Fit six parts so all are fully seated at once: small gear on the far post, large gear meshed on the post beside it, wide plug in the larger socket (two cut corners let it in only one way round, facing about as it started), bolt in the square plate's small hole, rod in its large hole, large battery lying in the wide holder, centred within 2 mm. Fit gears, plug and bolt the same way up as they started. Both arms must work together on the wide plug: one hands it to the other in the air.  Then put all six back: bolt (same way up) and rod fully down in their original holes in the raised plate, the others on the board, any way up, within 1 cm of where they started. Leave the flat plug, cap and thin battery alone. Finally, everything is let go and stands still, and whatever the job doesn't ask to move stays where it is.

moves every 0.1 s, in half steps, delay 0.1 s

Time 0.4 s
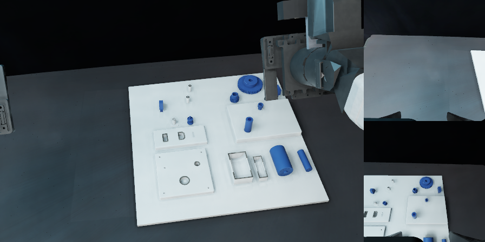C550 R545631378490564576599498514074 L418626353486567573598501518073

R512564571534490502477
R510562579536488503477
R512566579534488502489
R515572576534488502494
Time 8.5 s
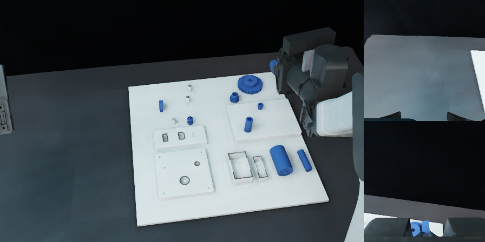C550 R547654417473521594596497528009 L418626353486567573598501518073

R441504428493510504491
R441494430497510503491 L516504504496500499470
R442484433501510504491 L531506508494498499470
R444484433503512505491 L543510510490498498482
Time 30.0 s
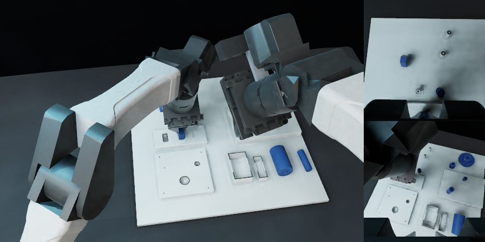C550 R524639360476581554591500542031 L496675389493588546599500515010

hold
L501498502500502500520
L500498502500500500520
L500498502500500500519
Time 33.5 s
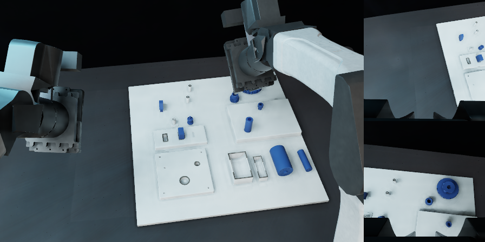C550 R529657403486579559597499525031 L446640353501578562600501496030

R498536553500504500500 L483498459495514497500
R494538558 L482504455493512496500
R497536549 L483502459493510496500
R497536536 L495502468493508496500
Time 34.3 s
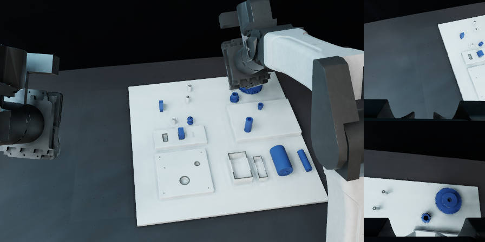C550 R529664412486579560597499523031 L441637348504577564600502491030

R500538516 L505510479493504494500
R502542511 L505508481493502496500
R502546507496502501500 L503504486
R501548502 L499500494
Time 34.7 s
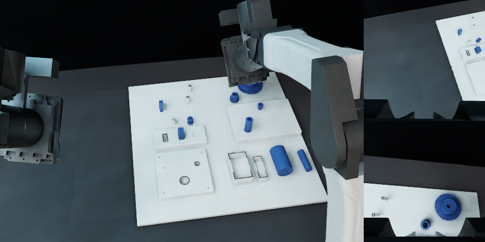C550 R528664415486577563597499523031 L442638346506579561599500490030

R502550499
R503552495494502501500
R504554493492502500500 L500496502
R504550493492502500500 L501496504
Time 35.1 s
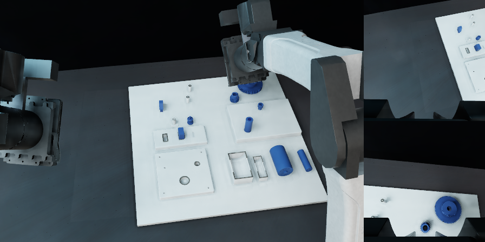C550 R528664416486575564597499523031 L442638345507580560599499490030

R503542497492502500500 L501496504
R503540497492502500500 L501498504
R503542495492502500500 L501498504
R503538495492502500500 L501498504
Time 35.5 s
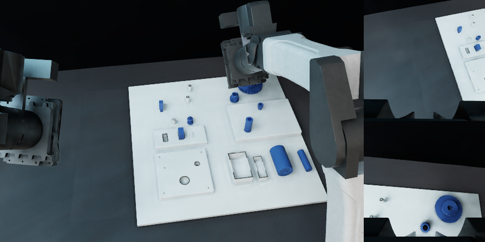C550 R528666416486576564597499523031 L442638345507580560599499490030

R503528495494502499500 L499498504
R500514498 L501498504
L501498504
R498496501 L499498504
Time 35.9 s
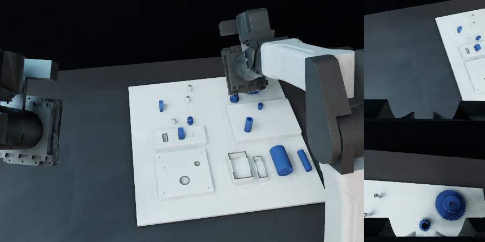C550 R529670415486578561598500522031 L442638345507580560599499490030

L499498504
L499498504
L499498504
L500498502
hold
L500498502
L501498502
L501498502
R499504506504500501500
R496510509508500502500
R495516513510500502500
R496516507
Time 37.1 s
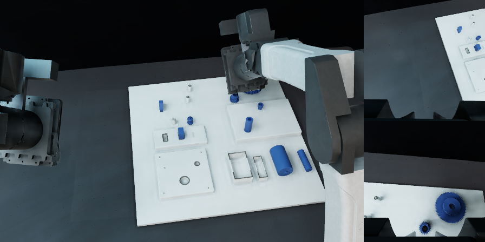C550 R528671416486576564598500522031 L442638345507580560599499490030

R496516509
R495518511506500501500
R496522509506500501500
R497524505
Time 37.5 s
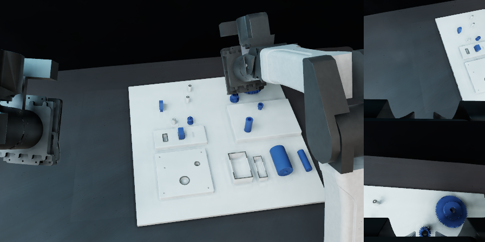C550 R528672418485573567598500522031 L442638346507579561599499490030

R497520503504500501500
R497516503
R498514501
R498512501
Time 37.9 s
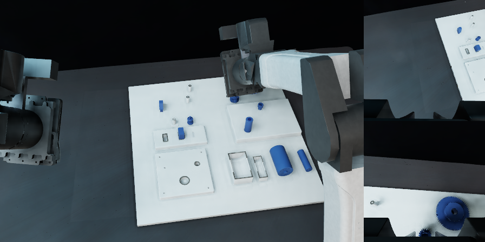C550 R528673418485572568598500522031 L442638346507579561599499490030

R498512500
R497514497
R499514496
R499514496
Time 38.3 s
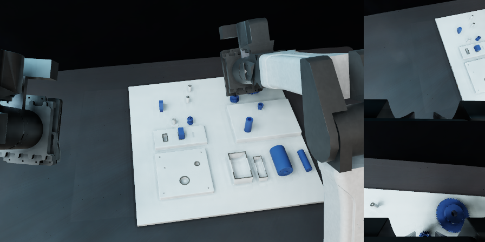C550 R528673419485571569598500522030 L442638346507579561599499490030

R499512496
R499510496
R499504498
hold
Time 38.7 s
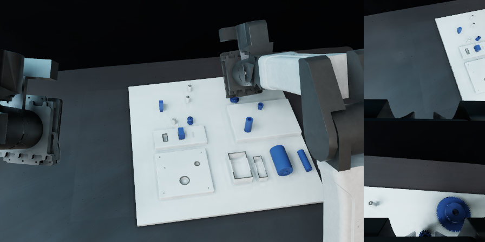C550 R528675419485572568598500522030 L442638346507579561599499490030

hold
hold
R498498500500500500475
R498498500500500500475
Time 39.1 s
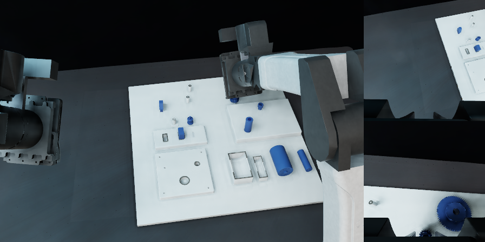C550 R528675418485572568598500522024 L442638346507579561599499490030

R500498500500500500488
R502498500500500500494
R502500500500500498494
R502500500500500500494
R501452506506500499490
R499404514512500501490
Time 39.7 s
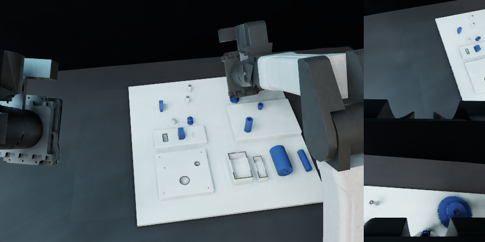C550 R527675418485572568598500522012 L442638346507579561599499490030

R493380511512498503490
R487358509512498503490
R458376512516492504490
R431408512516486504490
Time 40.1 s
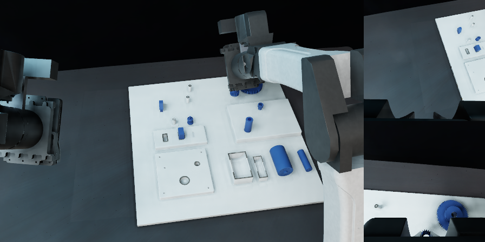C550 R526666420484571569597500523012 L442638346507579561599499490030

R413446510514482503490
R407460509512482503490
R410460515513482505490
R418462523513484505490
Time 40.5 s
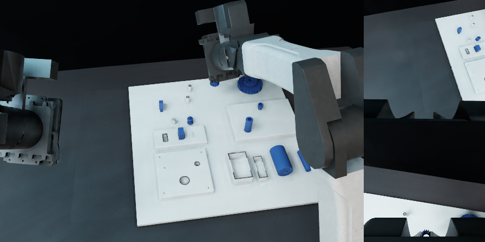C550 R513662420477568570595500532012 L442638346507579561599499490030

R447466522511490505490
R460482527509492504490
R468492531509494504490
R467498535509494504490
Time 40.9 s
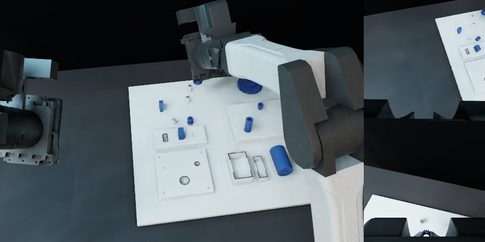C550 R504662421473566570593500537012 L442638346507579561599499490030

R472500532507496504490
R475496527507496504490
R481486526509496504490
R486478525509498504490
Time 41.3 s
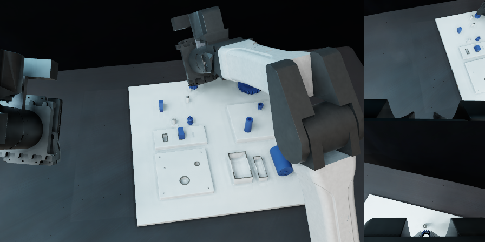C550 R502668423472568568593500538012 L442638346507579561599499490030

R488476526509498504490
R488480524509498504490
R489480520507498504490
R489482518507498504490
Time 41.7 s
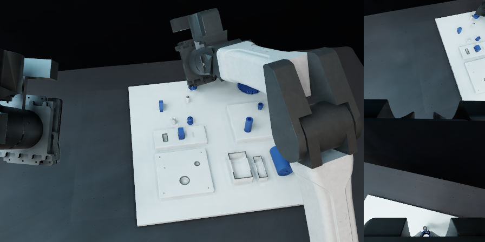C550 R501669424472568568593500538012 L442638346507579561599499490030

R490486516505498503490
R490484516505498503490
R490484516505498503490
R490480516505498503490
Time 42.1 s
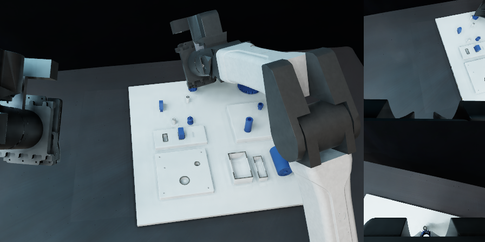C550 R501670424473568568593500538012 L442638346507579561599499490030

R490476516507498504490
R490474516507498504490
R490474516507498504490
R490476516507498504490
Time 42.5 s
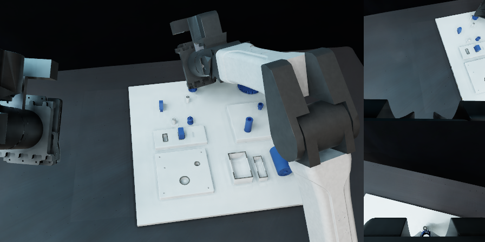C550 R501670424472568568593500538012 L442638346507579561599499490030

R493482511
R497494505
hold
hold
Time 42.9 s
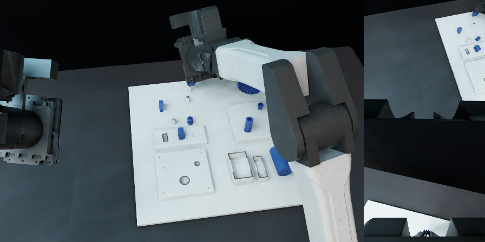C550 R500668426472566570593500538012 L442638346507579561599499490030

hold
R498508500
R496512499
R496516499498498500490
R497516497
R497516497
R497512497
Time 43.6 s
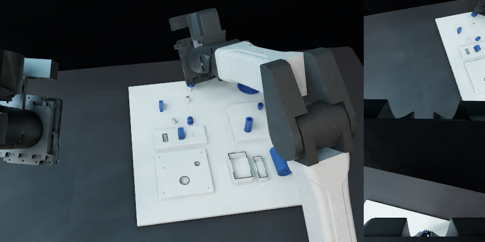C550 R500669426472566570593500538012 L442638346507579561599499490030

R496510499
R496508501
R496510501
R496508501
